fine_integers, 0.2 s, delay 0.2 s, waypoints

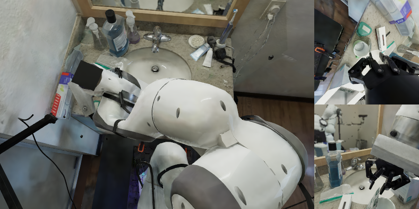R 355 254 155, 29 12 -95, 79 53 31, 35. Camera 43 26 909, 33 1 -94, 8 -100 1
35496,25368,15467,13835,25691,3693,3452

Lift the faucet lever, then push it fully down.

37443,24303,20001,11592,26711,3270,4453
